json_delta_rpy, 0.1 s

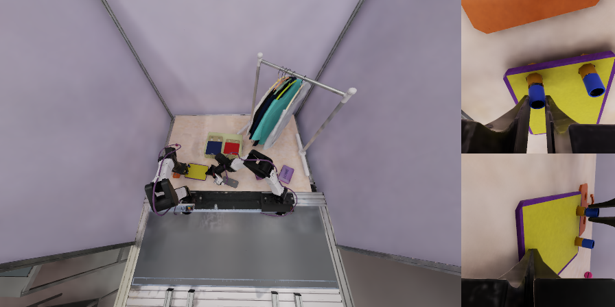R 172 189 19, -41 80 -44, 11 52 85, 0. L 175 339 51, 12 8 -99, 95 -29 9, 16. Camera -164 -15 962, 47 3 -88, 1 -100 -3

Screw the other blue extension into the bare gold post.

{"right": {"rotation": {"roll": 0.0, "pitch": 0.3, "yaw": 0.0}}, "left": {"rotation": {"roll": -0.2, "pitch": 0.5, "yaw": -8.4}, "grip": 0.00}}
